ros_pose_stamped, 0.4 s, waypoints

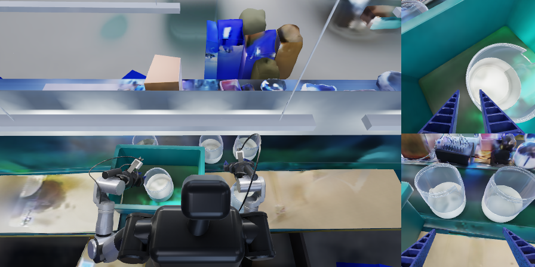R 441 -223 239, 81 12 -57, 15 -99 1, 103. L 366 298 215, 56 -35 -75, -57 -82 -4, 33. Camera -177 6 1416, 56 -2 -82, -2 -100 2
right_pose: {position: {x: 0.4410, y: -0.2234, z: 0.2394}, orientation: {x: -0.884, y: -0.069, z: -0.461, w: 0.032}}
right_gripper: {position: 0.1034}
left_pose: {position: {x: 0.3661, y: 0.2978, z: 0.2154}, orientation: {x: 0.892, y: -0.286, z: 0.340, w: 0.086}}
left_gripper: {position: 0.0333}

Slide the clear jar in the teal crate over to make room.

left_pose: {position: {x: 0.3976, y: 0.2764, z: 0.1685}, orientation: {x: 0.892, y: -0.286, z: 0.339, w: 0.088}}
left_gripper: {position: 0.0324}
